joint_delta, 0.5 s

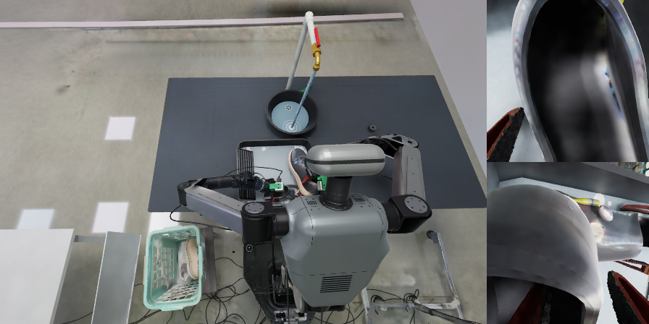R joints 19 145 -41 -13 -69 -84, 218 -49 125, -27 40 -88, -5 90 43, 37. L joints 7 128 -48 30 40 24, 186 89 28, -14 -70 -70, -99 15 5, 77. Camera -67 288 1166, 36 -2 -93, -6 -100 0

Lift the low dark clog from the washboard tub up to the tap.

R502502501496501505463 L501500500498500501455
